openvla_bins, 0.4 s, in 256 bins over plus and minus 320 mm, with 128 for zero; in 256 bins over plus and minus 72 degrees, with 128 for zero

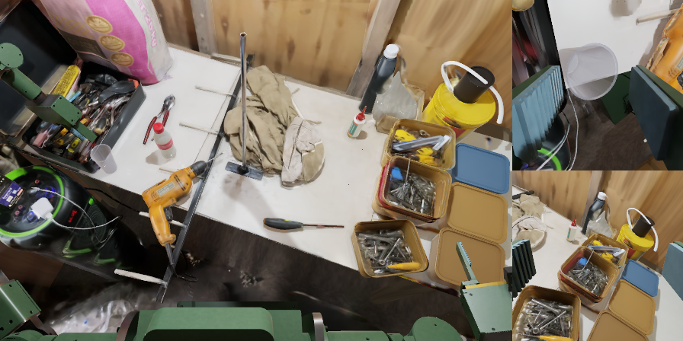R 419 138 625, 2 -69 72, 95 -22 -23, 86. L -494 -101 1010, 41 55 73, 81 14 -57, 45. Camera 1034, 2 -43 -90

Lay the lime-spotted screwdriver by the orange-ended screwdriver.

128 128 128 128 128 128 255 95 134 133 125 125 110 131
